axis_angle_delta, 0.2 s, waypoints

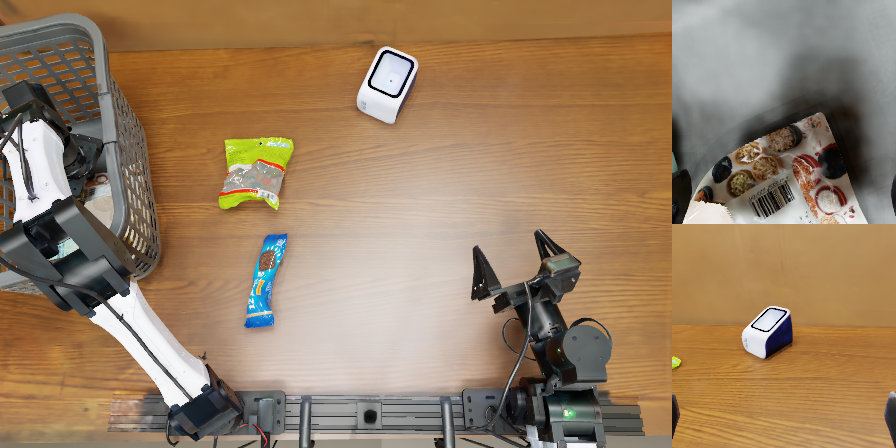R 240 -208 186, 96 27 -3, 26 -96 -10, 102. L 412 542 71, 4 27 -96, 99 -17 -1, 95. Camera 33 34 904, 33 3 -95, -1 -100 -3

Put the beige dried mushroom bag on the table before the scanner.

right position: 0.0 0.0 0.0
left position: -0.4 0.2 -2.0; rotation: -0.77 -0.64 -0.04 3.3; gripper: 9.6
